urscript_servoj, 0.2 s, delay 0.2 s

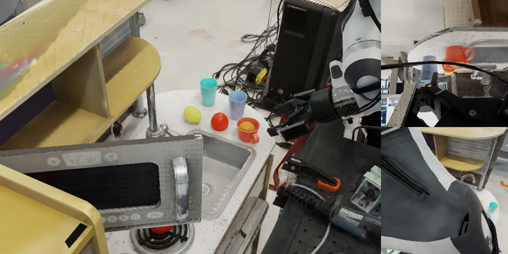R joints -30 52 -16 -120 122 121 -160, 474 -322 75, 79 14 -59, -15 99 3, 88. Camera 212 517 816, 38 -65 -66, -86 -51 0
servoj([-0.5219, 0.9048, -0.2850, -2.0869, 2.1247, 2.1072, -2.7934])
rq_move(0)

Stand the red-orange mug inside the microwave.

servoj([-0.4894, 0.9321, -0.3170, -2.0725, 2.1618, 2.0682, -2.8168])
rq_move(1)
